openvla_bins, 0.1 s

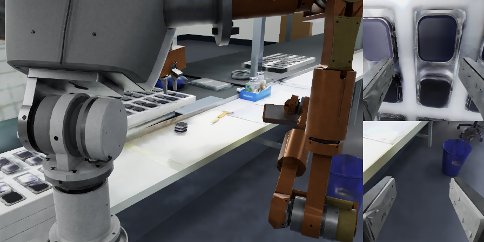R 349 4 1197, 24 16 96, 96 12 -27, 38. L -43 -124 1416, 6 91 40, -62 35 -71, 46. Camera 500, 0 -94 -34

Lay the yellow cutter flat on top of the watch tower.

113 123 143 121 128 131 114 110 132 117 128 128 128 138
